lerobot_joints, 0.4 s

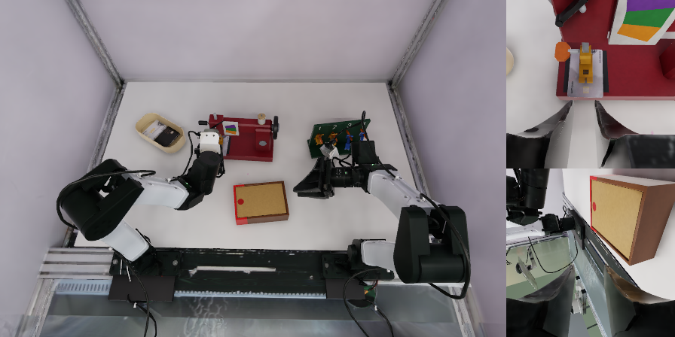R joints 2 73 33 -24 -66 22, 192 -144 136, 15 91 -38, 4 -39 -92, 30. L joints -42 93 29 39 -36 -15, 339 124 81, 94 -5 -34, -5 -100 0, 21. Camera -147 -22 874, 48 2 -88, 2 -100 -1
{"right_j1.pos": 1.7, "right_j2.pos": 73.5, "right_j3.pos": 32.6, "right_j4.pos": -24.2, "right_j5.pos": -65.9, "right_j6.pos": 21.8, "right_grip.pos": 36, "left_j1.pos": -42.1, "left_j2.pos": 92.5, "left_j3.pos": 28.7, "left_j4.pos": 38.9, "left_j5.pos": -35.9, "left_j6.pos": -15.4, "left_grip.pos": 25}

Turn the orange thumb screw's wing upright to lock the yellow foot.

{"right_j1.pos": 1.7, "right_j2.pos": 73.5, "right_j3.pos": 32.6, "right_j4.pos": -24.2, "right_j5.pos": -65.9, "right_j6.pos": 21.8, "right_grip.pos": 37, "left_j1.pos": -33.2, "left_j2.pos": 95.3, "left_j3.pos": 23.2, "left_j4.pos": 60.0, "left_j5.pos": -28.3, "left_j6.pos": -21.3, "left_grip.pos": 0}
